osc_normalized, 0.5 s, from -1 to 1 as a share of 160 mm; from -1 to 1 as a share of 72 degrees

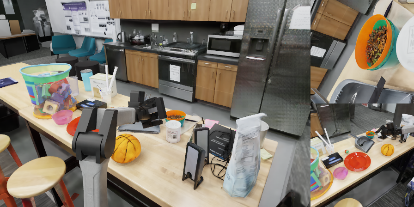R 540 123 131, 91 -8 -41, -40 -43 -81, 74. Camera -201 -324 612, 79 44 -44, 47 -88 -3

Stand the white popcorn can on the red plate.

[-0.193, -0.408, -0.014, -0.347, 0.022, 0.258, -1.00]
